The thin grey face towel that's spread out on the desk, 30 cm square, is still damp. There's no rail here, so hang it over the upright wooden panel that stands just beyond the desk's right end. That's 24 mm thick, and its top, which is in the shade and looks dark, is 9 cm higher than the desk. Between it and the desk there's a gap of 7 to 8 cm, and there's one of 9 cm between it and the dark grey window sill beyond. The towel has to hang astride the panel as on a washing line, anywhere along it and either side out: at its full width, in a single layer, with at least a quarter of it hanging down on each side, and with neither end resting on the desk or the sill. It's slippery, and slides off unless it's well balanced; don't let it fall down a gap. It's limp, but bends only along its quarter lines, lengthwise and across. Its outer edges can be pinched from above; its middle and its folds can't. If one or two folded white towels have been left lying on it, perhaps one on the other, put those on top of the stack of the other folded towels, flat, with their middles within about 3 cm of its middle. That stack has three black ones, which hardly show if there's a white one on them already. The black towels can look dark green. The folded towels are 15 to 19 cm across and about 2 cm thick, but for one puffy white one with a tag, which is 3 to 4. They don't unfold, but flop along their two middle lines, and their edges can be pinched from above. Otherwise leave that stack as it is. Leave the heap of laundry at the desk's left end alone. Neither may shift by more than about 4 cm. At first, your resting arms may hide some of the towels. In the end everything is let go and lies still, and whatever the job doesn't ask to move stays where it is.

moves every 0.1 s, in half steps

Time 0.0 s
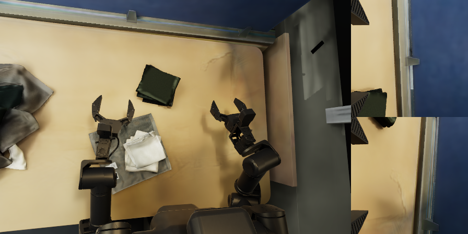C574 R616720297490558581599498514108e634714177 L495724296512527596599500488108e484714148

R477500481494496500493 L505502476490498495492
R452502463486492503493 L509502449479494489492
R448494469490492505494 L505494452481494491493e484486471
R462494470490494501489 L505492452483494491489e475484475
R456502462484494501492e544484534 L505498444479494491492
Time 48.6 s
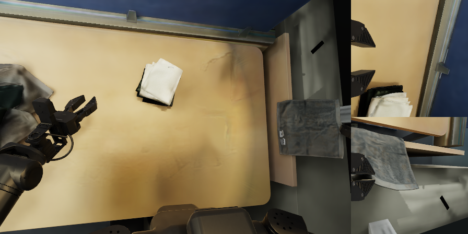C574 R751685260514584553599484498009e684613164 L471713287537566565592463485042e423633171

R450536501
R444540497500496504492
R474550497
R502564496500500504492
R508572496
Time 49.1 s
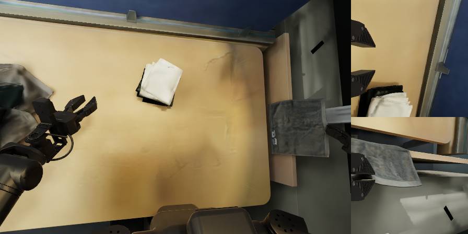C574 R744698260511584553599487500009e685616162 L471713287537566565592463485042e423633171

R526566497498500504492
R540562498
R546564497
R526542497
R522544495500502502492
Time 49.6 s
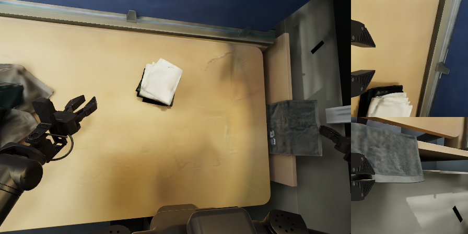C574 R751711260509584553599489500009e688624168 L471713287537566565592463485042e423633171

R528556498
R530574496498502504492
R522574497
R520574495
R516574495
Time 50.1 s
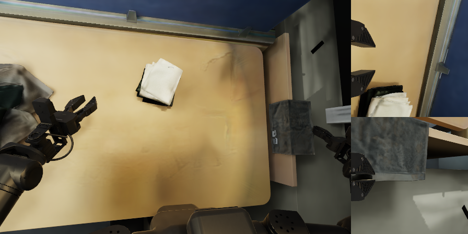C574 R757727261508584554600490500009e690634175 L471713287537566565592463485042e423633171

R506576496498500504492
R498576494
R496566494
R488554493
R482542495498502502492
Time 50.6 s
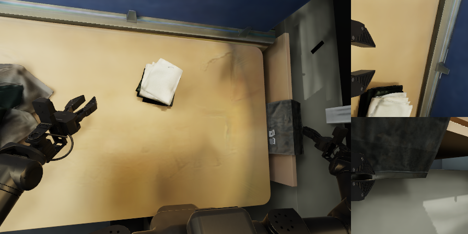C574 R756742260507584553600492500009e690642181 L471713287537566565592463485042e423633171

R478538495
R484526499
R484518497
R482512497500500502492
R484510497
